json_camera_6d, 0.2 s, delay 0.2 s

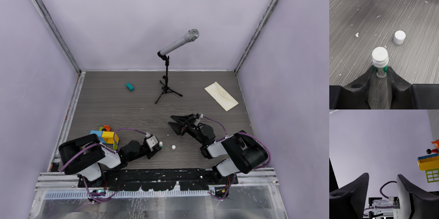R 39 54 874, -75 -59 29, -28 69 67, 44. L -29 203 939, 83 -22 51, 48 75 -45, 18. Camera 951, 2 -51 -86
{"right": {"position": [0.039, 0.054, 0.874], "rotation": [0.601, -0.421, 0.679, -0.280, 0.686, 0.672], "gripper": 0.044}, "left": {"position": [-0.029, 0.203, 0.939], "rotation": [0.282, -0.623, -0.730, 0.480, 0.750, -0.455], "gripper": 0.018}}

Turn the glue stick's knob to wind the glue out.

{"right": {"position": [0.039, 0.053, 0.877], "rotation": [0.606, -0.416, 0.678, -0.276, 0.690, 0.669], "gripper": 0.044}, "left": {"position": [-0.030, 0.203, 0.946], "rotation": [0.277, -0.613, -0.740, 0.490, 0.752, -0.440], "gripper": 0.000}}
